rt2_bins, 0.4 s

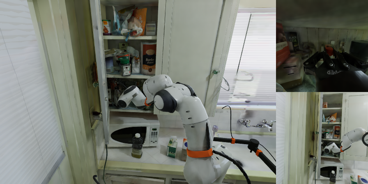R 842 -156 534, 69 -72 6, -73 -69 0, 29. Camera -240 526 978, 77 -52 -37, -55 -83 0

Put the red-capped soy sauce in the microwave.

0 122 131 130 128 128 128 255
